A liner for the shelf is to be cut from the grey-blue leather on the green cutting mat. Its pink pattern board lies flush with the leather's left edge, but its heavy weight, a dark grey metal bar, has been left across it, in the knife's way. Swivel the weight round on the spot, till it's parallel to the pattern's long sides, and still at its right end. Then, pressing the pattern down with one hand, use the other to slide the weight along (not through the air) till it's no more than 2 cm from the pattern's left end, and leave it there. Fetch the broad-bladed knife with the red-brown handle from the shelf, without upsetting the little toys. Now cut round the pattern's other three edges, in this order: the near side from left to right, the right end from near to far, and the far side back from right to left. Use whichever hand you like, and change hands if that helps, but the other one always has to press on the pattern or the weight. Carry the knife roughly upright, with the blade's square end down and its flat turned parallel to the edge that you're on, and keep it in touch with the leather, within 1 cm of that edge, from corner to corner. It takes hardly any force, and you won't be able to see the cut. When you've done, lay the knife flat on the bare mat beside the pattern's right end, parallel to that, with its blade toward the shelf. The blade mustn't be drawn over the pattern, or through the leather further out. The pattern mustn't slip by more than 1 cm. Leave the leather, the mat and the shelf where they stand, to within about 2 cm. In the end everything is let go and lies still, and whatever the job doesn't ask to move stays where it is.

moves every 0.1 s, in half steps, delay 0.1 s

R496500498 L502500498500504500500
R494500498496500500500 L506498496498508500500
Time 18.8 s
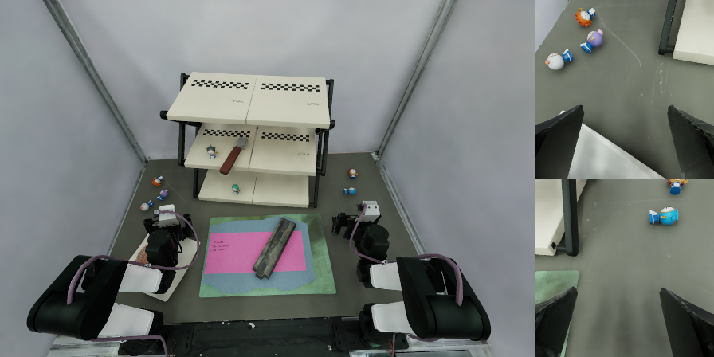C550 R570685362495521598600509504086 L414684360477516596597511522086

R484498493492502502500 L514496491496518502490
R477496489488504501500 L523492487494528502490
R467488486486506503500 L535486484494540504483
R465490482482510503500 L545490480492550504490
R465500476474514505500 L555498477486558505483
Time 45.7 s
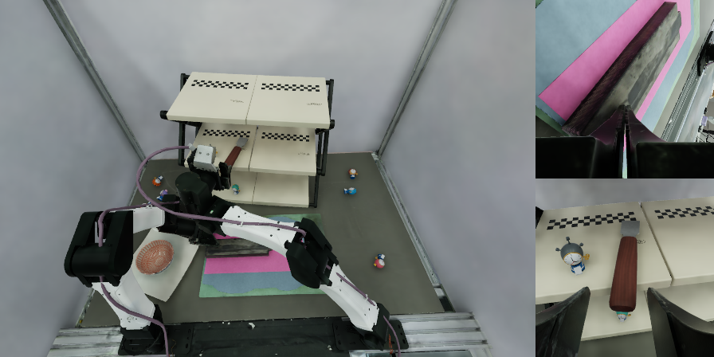C550 R463635382525499597597504475058 L456695341586551508551420469000

R518524543496508494500 L468568500506502532500
R512522533496504494500 L468568500506502532500
R509522528496504494500 L468568500506502532500
R511526531496504494500 L468568500506502532500
R511530531494504492500 L468568500506502532500
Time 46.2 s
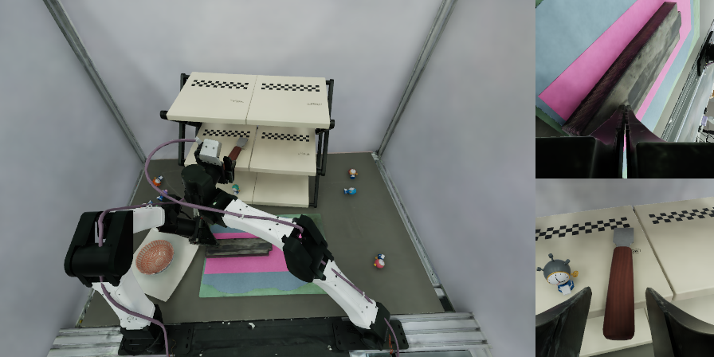C550 R465636388529499596596505471057 L456695341586551508551420469000

R511534527492504490500 L468568500506502532500
R509534522492502490500 L468568500506502532500
R505536518494502492500 L468568500506502532500
R505536516494502492500 L468568500506502532500
R505538516494502492500 L468568500506502532500
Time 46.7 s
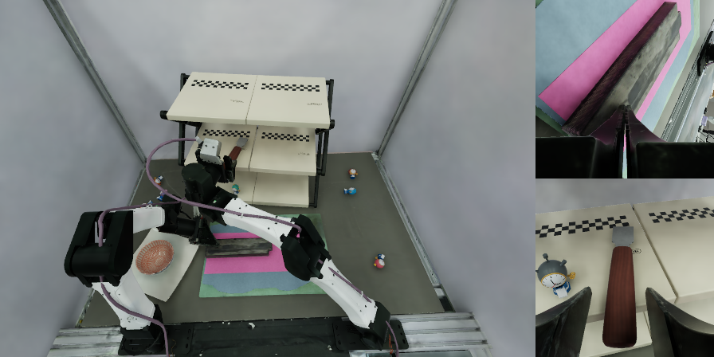C550 R465638390530499595595502470057 L456695341586551508551420469000

R505534516494502494500 L468568500506502532500
R507526514496502496500 L468568500506502532500
R507522514 L468568500506502532500
R509520514 L468568500506502532500
R509520514 L468568500506502532500
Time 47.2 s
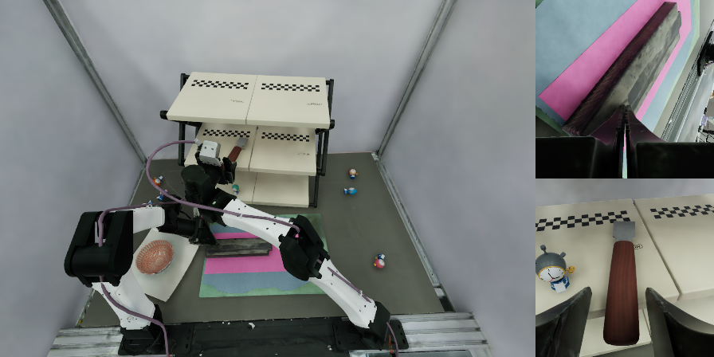C550 R465640390530500595595500470057 L456695341586551508551420469000

R509520514 L468568500506502532500
R507520512 L468568500506502532500
R506518510 L468568500506502532500
R500514506 L468568500506502532500
R498508500 L468568500506502532500
R496502498 L468568500506502532500
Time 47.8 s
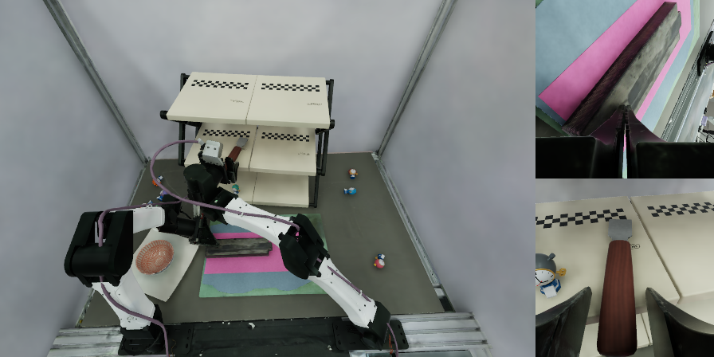C550 R467642392532501595595499468057 L456695341586551508551420469000

R498498498 L468568500506502532500
R498496498 L468568500506502532500
R498498498 L468568500506502532500
R498498498 L468568500506502532500
R498498498 L468568500506502532500
L468568500506502532500
L468568500506502532500
R500498498500500500489 L468568500506502532500
R500498500500500500489 L468568500506502532500
R500498500500500500460 L468568500506502532500
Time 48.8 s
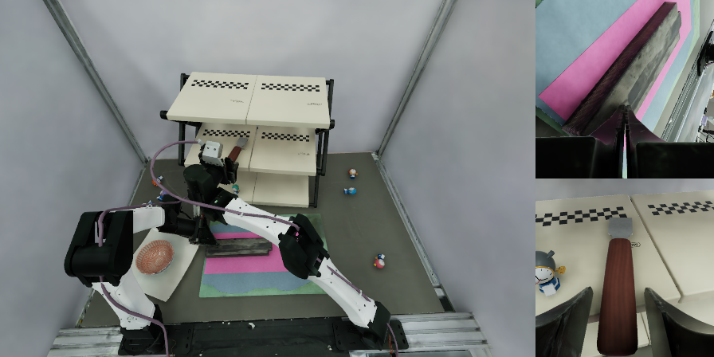C550 R466643392532501595595498468050 L456695341586551508551420469000

R502498500500500500460 L468568500506502532500
R500500500500500500462 L468568500506502532500
R500500500500500500469 L468568500506502532500
R500500500500500500469 L468568500506502532500
R500500500500500500469 L468568500506502532500
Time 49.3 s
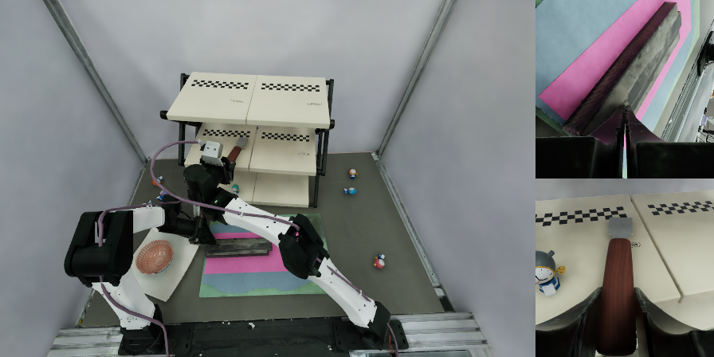C550 R466643392532501595595498468032 L456695341586551508551420469000

R504480496502500502490 L468568500506502532500
R508462494504500506490 L468568500506502532500
R508464490504498506490 L468568500506502532500
R511464486504496504490 L468568500506502532500
R513462473504492504490 L468568500506502532500
R516460463506490504490 L468568500506502532500
R517456443508484506490 L468568500506502532500
R513454429508478506490 L468568500506502532500
R510448410510472506490 L468568500506502532500
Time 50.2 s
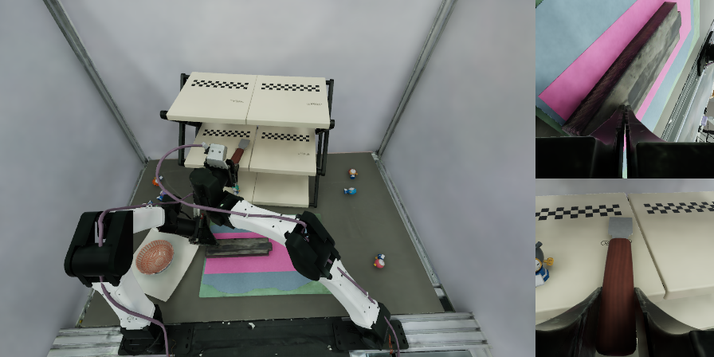C550 R470643388527501596596497473032 L456695341586551508551420469000

R507444402510468506490 L468568500506502532500
R501444428512474509490 L468568500506502532500
R501438428512474511490 L468568500506502532500
R506436426513472513490 L468568500506502532500
R510442424512474511490 L468568500506502532500
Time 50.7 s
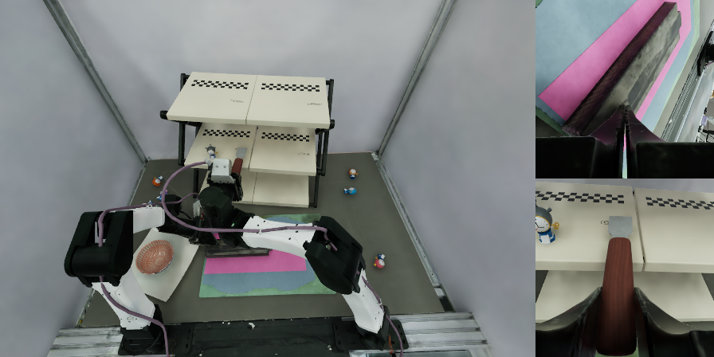C550 R473642373512500599599494488032 L456695341586551508551420469000

R510432414511470513490 L468568500506502532500
R506424410511468517490 L468568500506502532500
R508434418509472514490 L468568500506502532500
R506442424505474514490 L468568500506502532500
R501450430499478514490 L468568500506502532500
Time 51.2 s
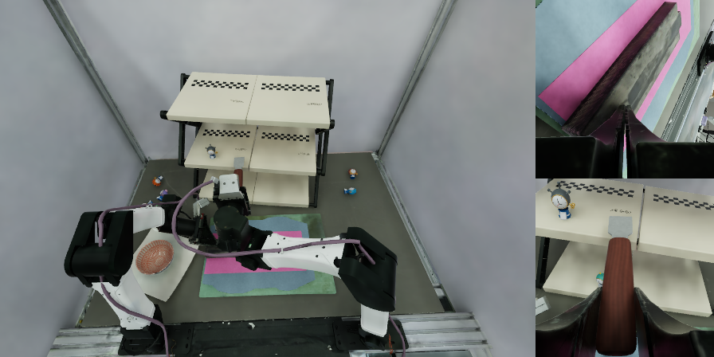C550 R476638358496499600600493504032 L456695341586551508551420469000

R499468442491482512490 L468568500506502532500
R496478452483488511490 L468568500506502532500
R494488462480492509490 L468568500506502532500
R492494466476496509490 L468568500506502532500
R492492464474496509490 L468568500506502532500
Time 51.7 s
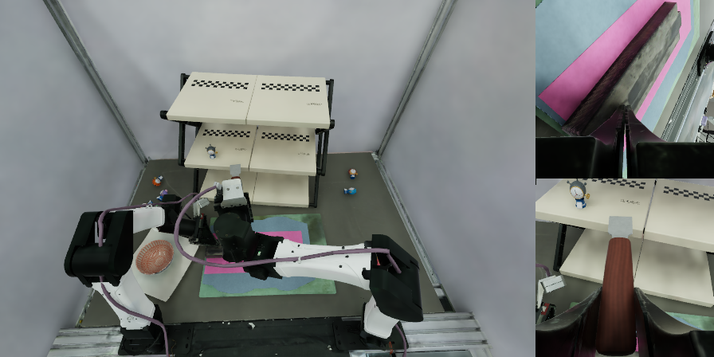C550 R476637350488507599599496513032 L456695341586551508551420469000

R494488462473496511490 L468568500506502532500
R496490460471498511490 L468568500506502532500
R498492460471498511490 L468568500506502532500
R498494458467498510490 L468568500506502532500
R498502456466498508490 L468568500506502532500
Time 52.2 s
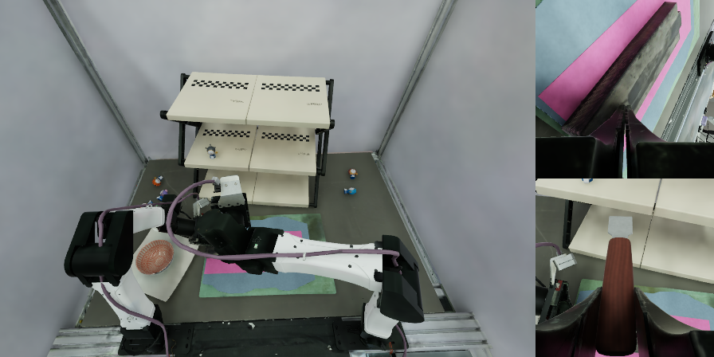C550 R474637345485523596599501515032 L456695341586551508551420469000

R496512450462498504490 L468568500506502532500
R492524448458498502490 L468568500506502532500
R491536441452498500490 L468568500506502532500
R493538438448498500490 L468568500506502532500
R497536434446498499490 L468568500506502532500
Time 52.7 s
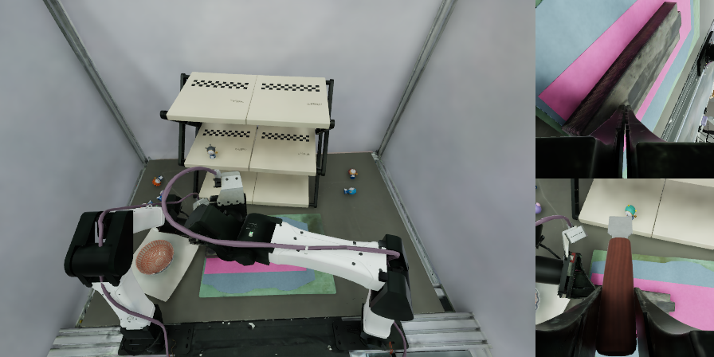C550 R473638339483542589599508515032 L456695341586551508551420469000

R497534430444498499490 L468568500506502532500
R497534428442498499490 L468568500506502532500
R498532426442498499490 L468568500506502532500
R497534428442498499490 L468568500506502532500
R499532430442498499490 L468568500506502532500
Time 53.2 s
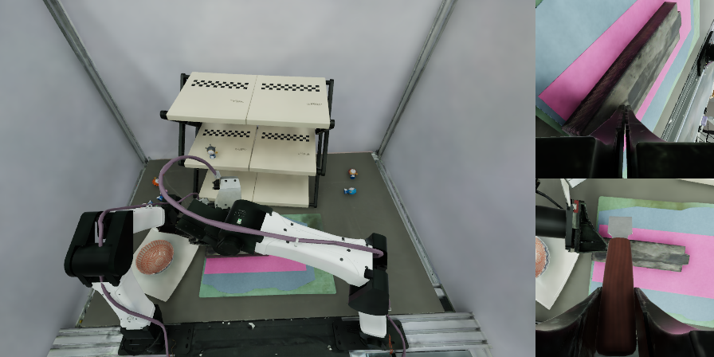C550 R471643328481568570598513514032 L456695341586551508551420469000

R499528432442500501490 L468568500506502532500
R497526434442500501490 L468568500506502532500
R495526440442500501490 L468568500506502532500
R491526445444500503490 L468568500506502532500
R472530459448498508490 L468568500506502532500
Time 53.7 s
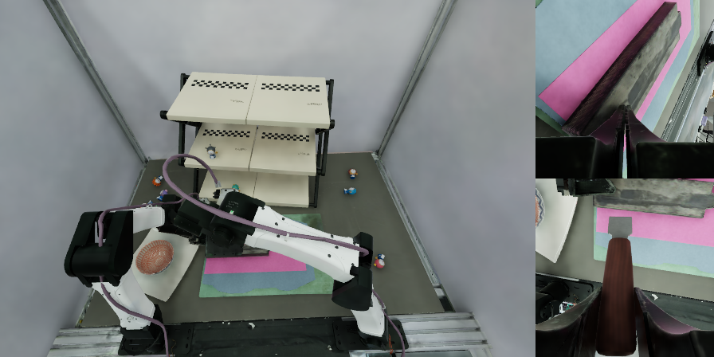C550 R469649315480590539598518510032 L456695341586551508551420469000

R455532468451496514490 L468568500506502532500
R437532487461494518490 L468568500506502532500
R430530501469494521490 L468568500506502532500
R428520509479496523490 L468568500506502532500
R433516513485496523490 L468568500506502532500
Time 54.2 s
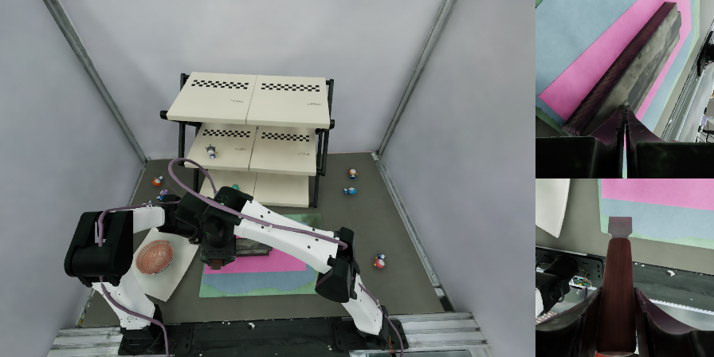C550 R463658310477596513597523505032 L456695341586551508551420469000

R445512513491496520490 L468568500506502532500
R453508514493496516490 L468568500506502532500
R459506514497496514490 L468568500506502532500
R467506512500496510490 L468568500506502532500
R475508511500498508490 L468568500506502532500
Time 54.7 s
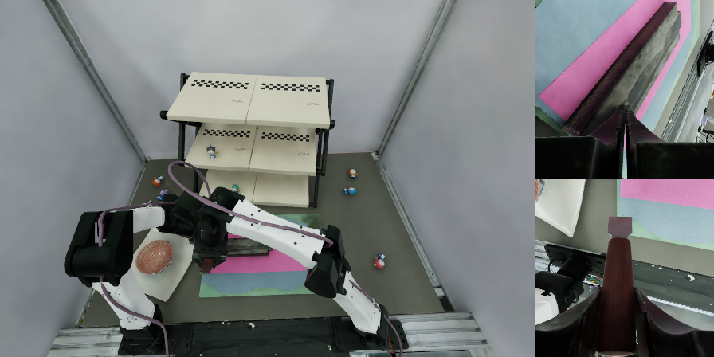C550 R457662311472596506596528504032 L456695341586551508551420469000

R479508513502498506490 L468568500506502532500
R481510513 L468568500506502532500
R483510513502498504490 L468568500506502532500
R483510513 L468568500506502532500
R487510511 L468568500506502532500
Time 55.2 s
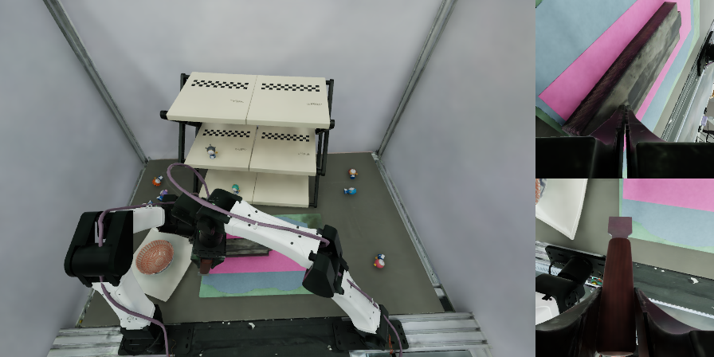C550 R455664311471596505596529504032 L456695341586551508551420469000

R487506513 L468568500506502532500
R487500513 L468568500506502532500
R489500512 L468568500506502532500
R489500512 L468568500506502532500
R489500512 L468568500506502532500
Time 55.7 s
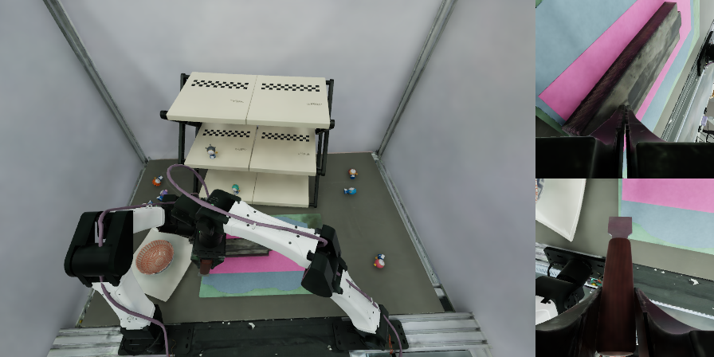C550 R455666311472596504596528503032 L456695341586551508551420469000

R492500510 L468568500506502532500
R494500508 L468568500506502532500
R496500504 L468568500506502532500
L468568500506502532500
L468568500506502532500
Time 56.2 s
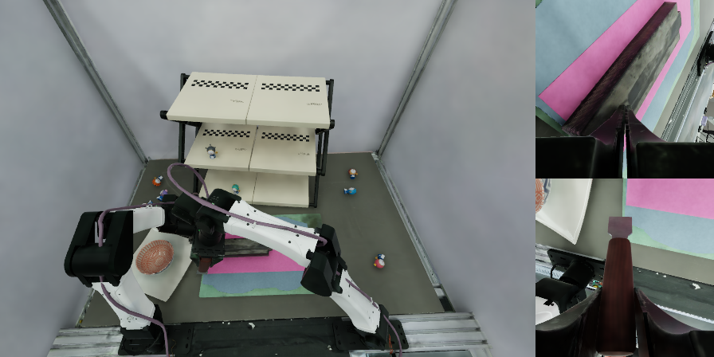C550 R454666313470595505595530504032 L456695341586551508551420469000

L468568500506502532500
L468568500506502532500
L468568500506502532500
L468568500506502532500
L468568500506502532500
L468568500506502532500
L468568500506502532500
L468568500506502532500
L468568500506502532500
L468568500506502532500
L468568500506502532500
R494506502498500498490 L468568500506502532500
R490512506 L468568500506502532500
R490516508498500494490 L468568500506502532500
R500524502496500490490 L468568500506502532500
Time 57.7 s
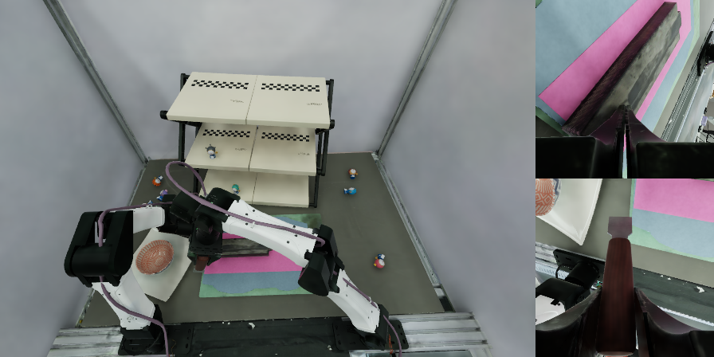C550 R451665314468595506595532505032 L456695341586551508551420469000

R508524498496500490490 L468568500506502532500
R514520497496500490490 L468568500506502532500
R514516495496500492490 L468568500506502532500
R514518495496500492490 L468568500506502532500
R514522497496500490490 L468568500506502532500
R514524497496500490490 L468568500506502532500
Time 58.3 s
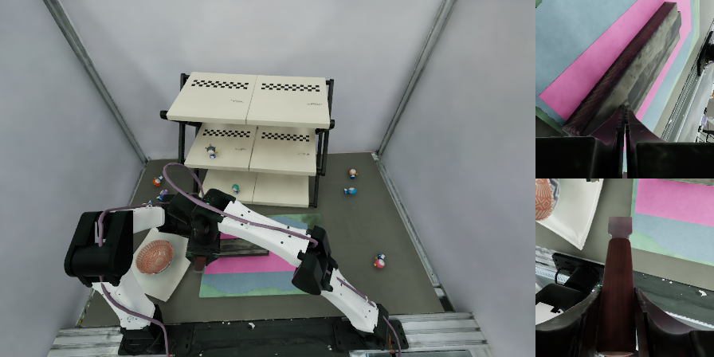C550 R450667314469595505595530505032 L456695341586551508551420469000

R512526497496500490490 L468568500506502532500
R512524497496500490490 L468568500506502532500
R512520497496500492490 L468568500506502532500
R512518497496500492490 L468568500506502532500
R512514497496500492490 L468568500506502532500
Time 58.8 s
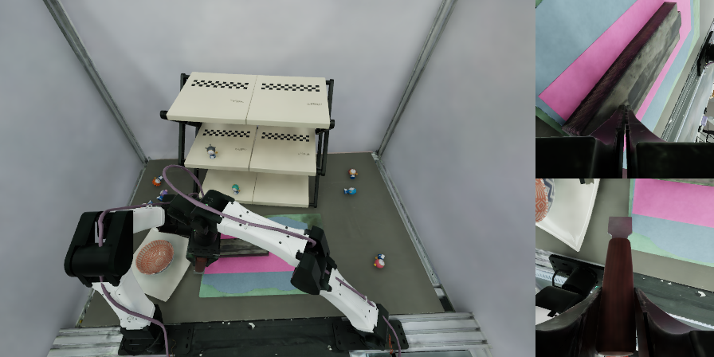C550 R450669314471595505596529505032 L456695341586551508551420469000

R512514497496500492490 L468568500506502532500
R512512497496500492490 L468568500506502532500
R510510496498500494490 L468568500506502532500
R508502498 L468568500506502532500
R506502498 L468568500506502532500
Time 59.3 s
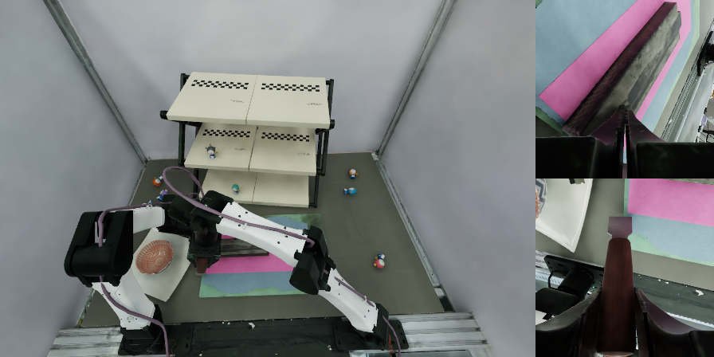C550 R451670314473596504596527504032 L456695341586551508551420469000

R506502498 L468568500506502532500
R506502498 L468568500506502532500
R506502498 L468568500506502532500
R506502498 L468568500506502532500
R506502498 L468568500506502532500
R506502498 L468568500506502532500
R506502498 L468568500506502532500
R504502500 L468568500506502532500
L468568500506502532500
L468568500506502532500
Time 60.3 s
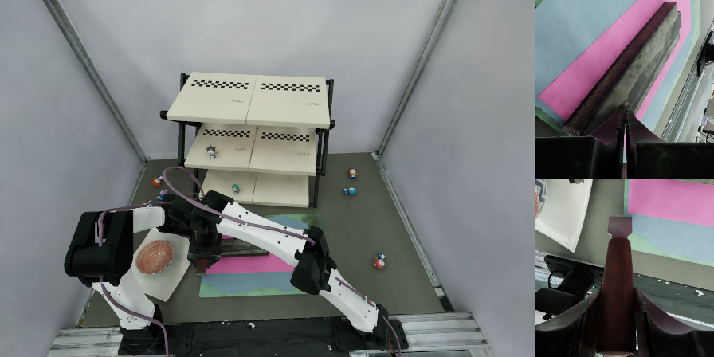C550 R451670314473596504596527504032 L456695341586551508551420469000

L468568500506502532500
R508502500 L468568500506502532500
R516504501 L468568500506502532500
R534506504500500494490 L468568500506502532500
R552508504503502488490 L468568500506502532500
R564508505503502486490 L468568500506502532500
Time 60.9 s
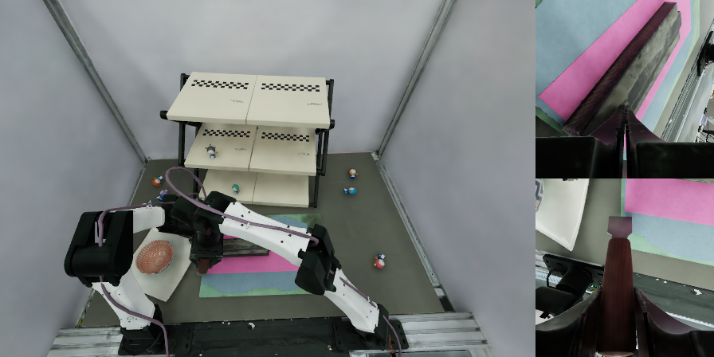C550 R453670314473596503596527504032 L456695341586551508551420469000

R570510507505502484490 L468568500506502532500
R576510510505500482490 L468568500506502532500
R575510514507500484490 L468568500506502532500
R579510514507500486490 L468568500506502532500
R585510514507500488490 L468568500506502532500
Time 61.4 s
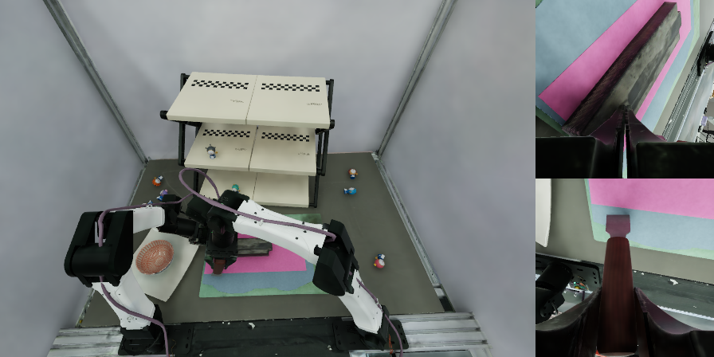C550 R465670313478598502598522503032 L456695341586551508551420469000

R587510514506500490490 L468568500506502532500
R585510514506498492490 L468568500506502532500
R583510514506498494490 L468568500506502532500
R581510514506498494490 L468568500506502532500
R581510514506498496490 L468568500506502532500
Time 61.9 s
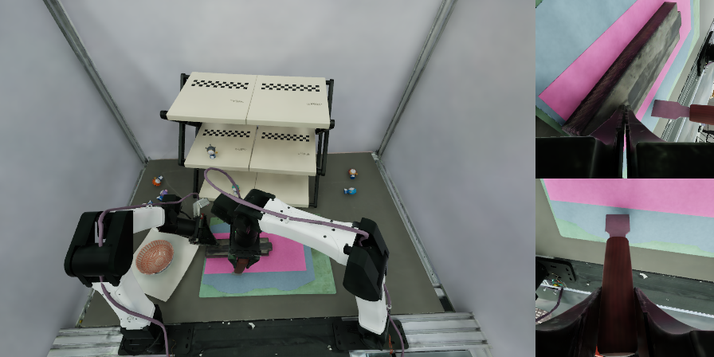C550 R481670313480598503598519503032 L456695341586551508551420469000

R581510514506498496490 L468568500506502532500
R582510512506498496490 L468568500506502532500
R582510512504498494490 L468566500506502532500
R580508512504496494490 L468568500506502532500
R580508512504496494490 L468568500506502532500
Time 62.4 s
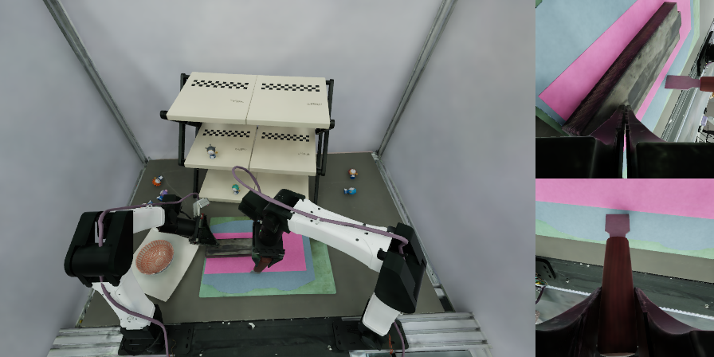C550 R496670314480598504598520502032 L456695341586551508551420469000

R582508510504496494490 L468568500506502532500
R584508508504496494490 L468568500506502532500
R584508506504496494490 L468568500506502532500
R584508506502496494490 L468568500506502532500
R584508506502496494490 L468568500506502532500
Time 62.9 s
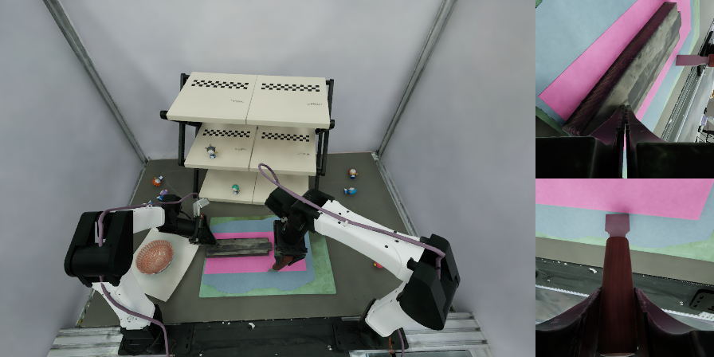C550 R511670315479598505598521502032 L456695341586551508551420469000

R586508506502494494490 L468568500506502532500
R586508504502494492490 L468568500506502532500
R582508502502494492490 L468568500506502532500
R564508501502494490490 L468568500506502532500
R556508501500494490490 L468568500506502532500
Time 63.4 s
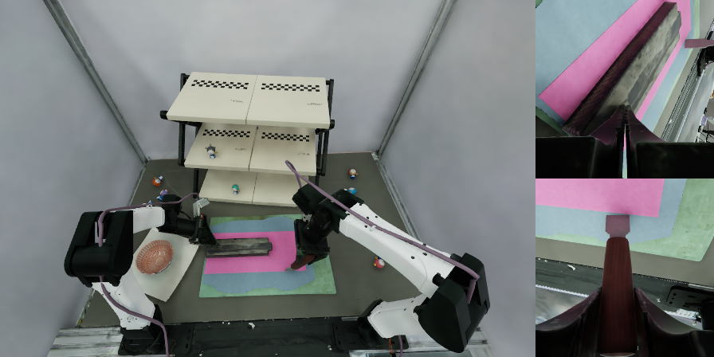C550 R524670316478597505598522501032 L456695341586551508551420469000

R548508500500494490490 L468568500506502532500
R546508500500496492490 L468568500506502532500
R542508498500496492490 L468568500506502532500
R538508498500496490490 L468568500506502532500
R534508500498496490490 L468568500506502532500
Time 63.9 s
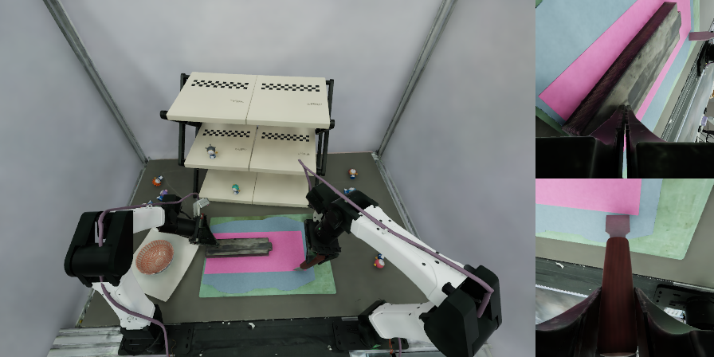C550 R532670316478597506597522503032 L456695341586551508551420469000

R532508500498498490490 L468568500506502532500
R532508500498498492490 L468568500506502532500
R532508500498498492490 L468568500506502532500
R526508499498498490490 L468568500506502532500
R520508499498498490490 L468568500506502532500
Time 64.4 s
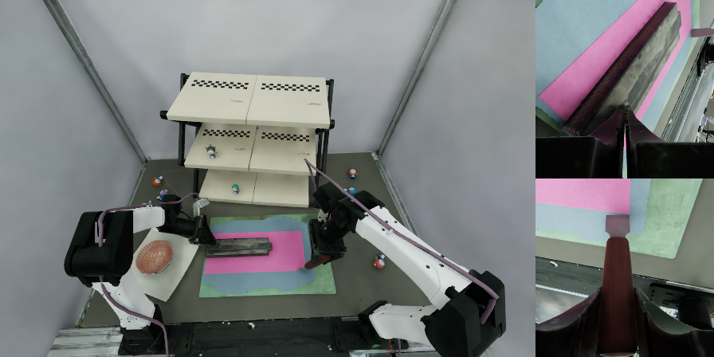C550 R536670316478597506597522503032 L456695341586551508551420469000

R516508499500498490490 L468568500506502532500
R516508499500498490490 L468568500506502532500
R514508499498498490490 L468568500506502532500
R514508501498500490490 L468568500506502532500
R514508501498500492490 L468568500506502532500
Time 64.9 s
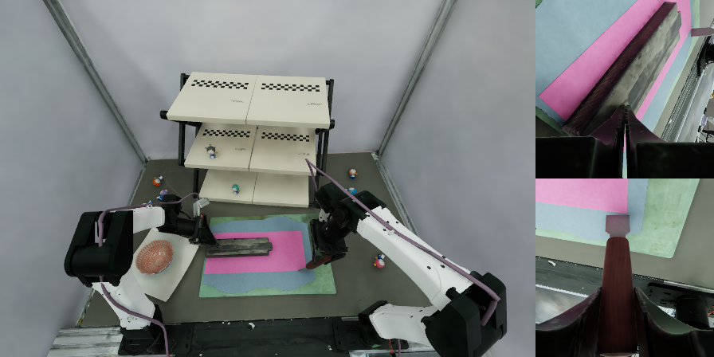C550 R536670316478597506597522504032 L456695341586551508551420469000

R514508501498500492490 L468568500506502532500
R494490498506500496490 L468566500510504533500
R476472495514500501490 L468566498516508535500
R480458493522500505490 L468564496526514535500
R482444495527502513490 L468562494538522538500
R484440505527498519490 L470560491548528540500
R483446511525492519490 L471560489554532543500
R483452513521476515490 L471560485554534543500
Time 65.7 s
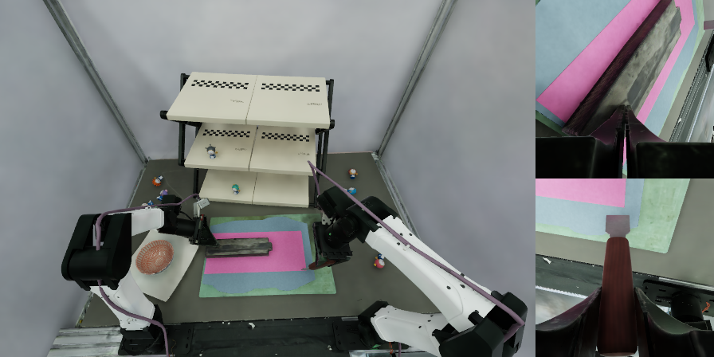C550 R537666313480597513598519508032 L456695341586550509550423460000

R483452519523462513490 L471560483552534543500
R483452523523450511490 L469560480550534542500
R479458527521442511490 L469562478546532542500
R479464527518440509490 L469562477546532542500
R477472527514438507490 L469564473544530542500
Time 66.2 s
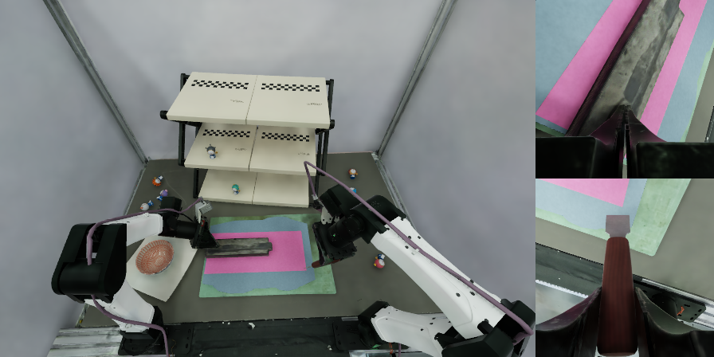C550 R539663313478596516595517527032 L456694340585551512544442431000

R477476527512438505490 L469564471542530542500
R477476527514438505490 L467566468540528542500
R475474525514436505490 L468568466536528542500
R471474525514436507490 L468568464536528540500
R469476523512436505490 L468570462534528540500
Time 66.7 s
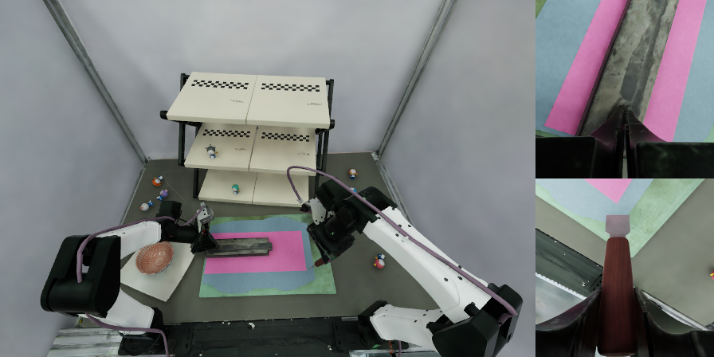C550 R541662316480598510579510560032 L457694338585551515533471410000

R467478520512436505490 L466572460532526542500
R465478518510434504490 L466572458532526540500
R467478520512436505490 L468574456530526539500
R467478520512436503490 L468576452528526539500
R467480518512436503490 L468576450526524539500
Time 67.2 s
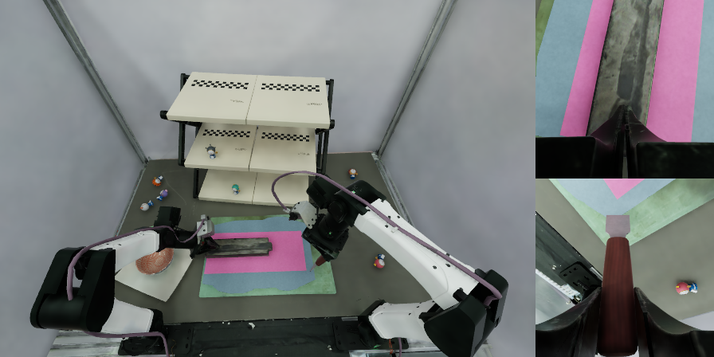C550 R540662317483598504553506584032 L457694337585550517518502402000

R467482516512436503490 L466580448524524539500
R467482516510438502490 L467582446522522539500
R467482516510438500490 L466582448512518539500
R465482516510438500490 L466584448502512538500
R465490516508448500490 L464582450490504536500
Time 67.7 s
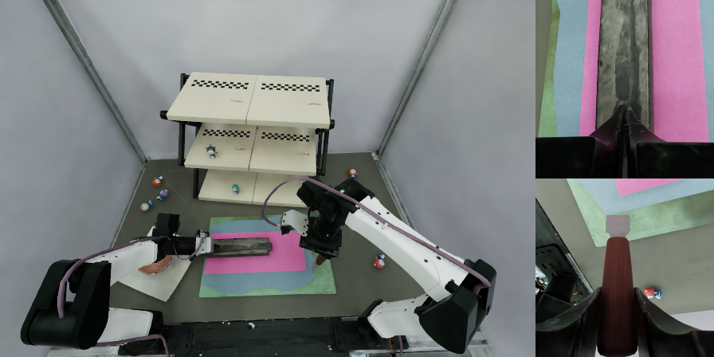C550 R539662318488599501520502598032 L457694336585548519504531405000

R467496514504458502490 L464582450482500533500
R467498514502470502490 L464582450476496533500
R467500514500480504490 L464582450474494533500
R465502514498488506490 L464582450472492533500
R465502512498492508490 L464582450472492533500
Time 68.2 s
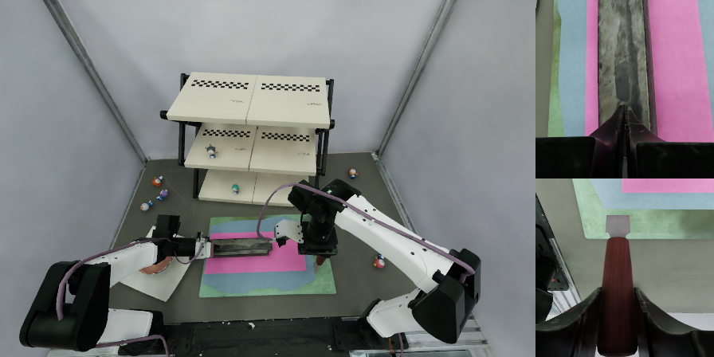C550 R539664319495600497499503600032 L457694336586548519500537407000

R467496510500496510490 L464584450470492533500
R467492510501496512490 L464582450470492533500
R470488509503498512490 L464582450472492533500
R470486509503498512490 L464580450472492533500
R468486508503498512490 L464582450472492533500
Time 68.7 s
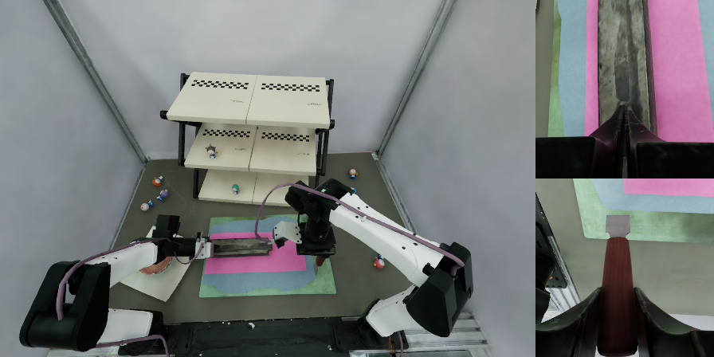C550 R538666320498600494497505600032 L457694336586548519500538407000

R468486508503498512490 L464582450470492533500
R472488507503500512490 L464584450470492533500
R480494503502500510490 L464582450470492533500
R486500501500502508490 L464582450472492533500
R488500501500502506490 L464580450472492533500
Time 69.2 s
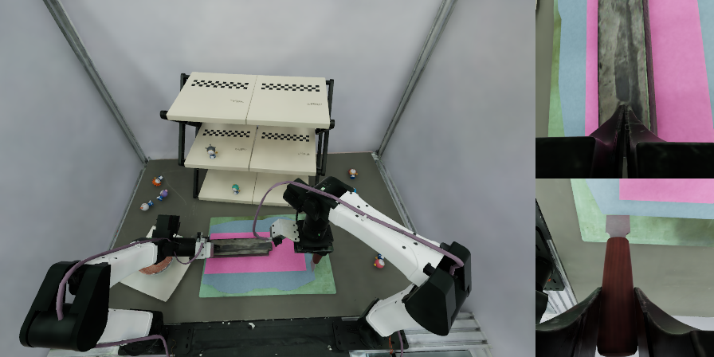C550 R536664321495600496496504600032 L457694336586548519499538407000

R492500502 L464582450472492533500
R494500502 L464584450470492533500
L464582450470492533500
L464582450470492533500
L464582450472492533500
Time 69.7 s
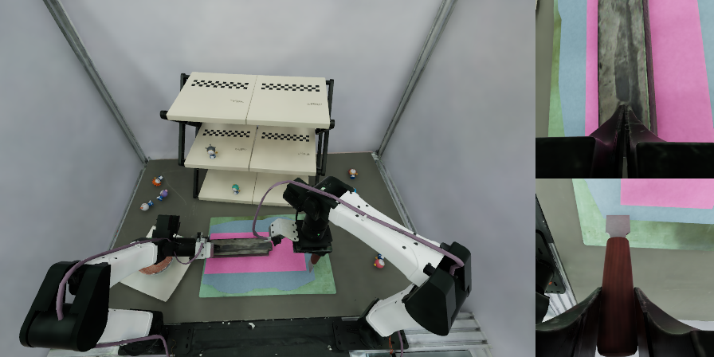C550 R535664320493600495496504600032 L457694336586548519499538407000

L464582450472492533500
L464582450470492533500
R496508502498500496490 L464582450470492533500
R490516504494500494490 L464582450470492533500
R492516504494500494490 L464582450472492533500
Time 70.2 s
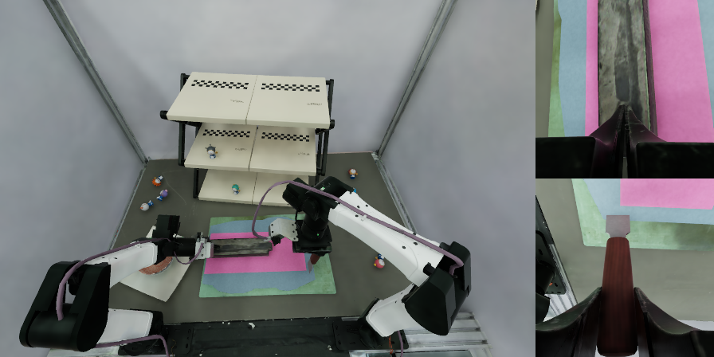C550 R534664320493600495496505600032 L457694336586548519499538407000

R494520504494500492490 L464582450472492533500
R500516504494500494490 L464582450470492533500
R502514502494500494490 L464582450470492533500
R502514502494500494490 L464582450470492533500
R502512502494500494490 L464582450470492533500
